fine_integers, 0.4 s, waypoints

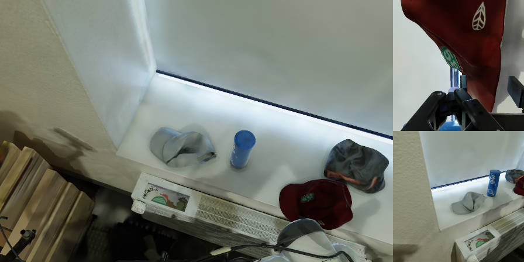R 312 -407 13, 96 -24 -11, -10 3 -99, 55. Camera 49 4 1311, 45 -1 -89, 0 -100 1
31224,-40705,1264,-11522,14762,-13228,5489

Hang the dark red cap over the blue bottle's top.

31242,-40670,1323,-11521,14741,-13251,2
